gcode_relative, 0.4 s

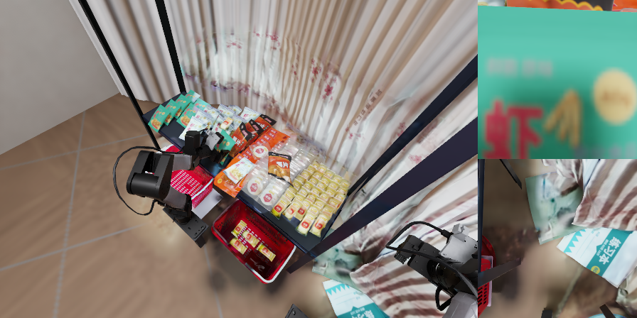R 275 -354 306, 45 1 -89, -1 -100 -1, 94. L 339 398 108, 90 -10 -43, -15 -99 -7, 83. Camera -85 -67 867, 45 38 -81, 65 -76 0

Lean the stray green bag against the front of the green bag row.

T2 G91 G1 X0.0 Y0.0 Z0.0 A0.0 B0.0 C0.0 S81.1
